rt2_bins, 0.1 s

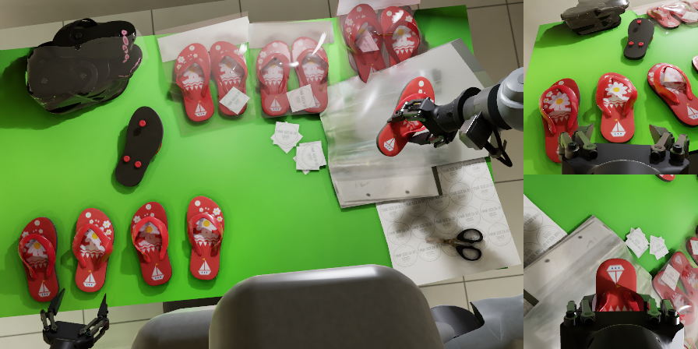R 378 -299 119, 9 45 -89, 62 68 40, 60. L 125 347 63, 73 -14 -67, -23 -97 -5, 81. Camera 114 0 1339, 16 -2 -99, -10 -100 0

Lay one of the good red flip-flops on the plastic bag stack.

0 129 119 123 117 137 125 129 128 128 128 128 128 128 20
